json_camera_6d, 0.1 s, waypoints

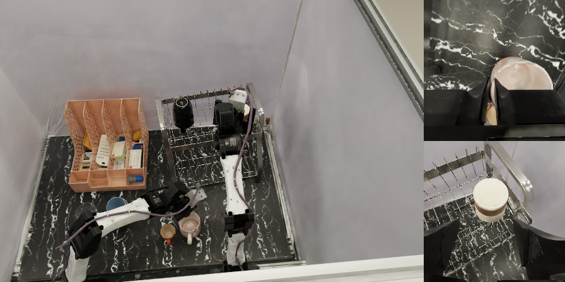R 91 -87 1263, 30 -51 80, 95 25 -19, 89. L -98 295 1393, 55 25 80, 41 75 -52, 7. Camera 1419, 0 -57 -82
{"right": {"position": [0.091, -0.087, 1.263], "rotation": [0.103, -0.820, -0.563, 0.949, 0.250, -0.192], "gripper": 0.089}, "left": {"position": [-0.098, 0.295, 1.393], "rotation": [0.725, -0.616, -0.310, 0.413, 0.748, -0.520], "gripper": 0.007}}

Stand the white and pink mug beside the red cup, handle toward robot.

{"right": {"position": [0.093, -0.089, 1.267], "rotation": [0.107, -0.812, -0.574, 0.950, 0.254, -0.181], "gripper": 0.082}, "left": {"position": [-0.098, 0.297, 1.395], "rotation": [0.723, -0.618, -0.309, 0.417, 0.747, -0.518], "gripper": 0.000}}
